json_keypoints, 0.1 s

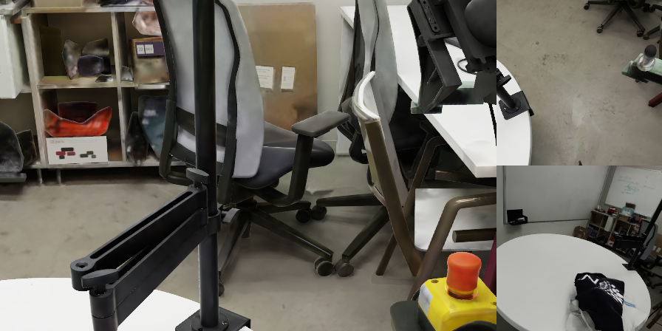R 341 -3 274, 75 0 -66, 3 -100 3, 73. Camera -263 527 523, 84 -38 -39, -42 -91 0
{"arm": {"points": [251.0, -3.0, 353.2, 339.7, 43.7, 272.5, 342.7, -49.1, 275.4]}}

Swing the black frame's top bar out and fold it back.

{"arm": {"points": [286.8, 16.1, 347.0, 349.9, 78.5, 255.5, 382.6, -0.8, 264.6]}}
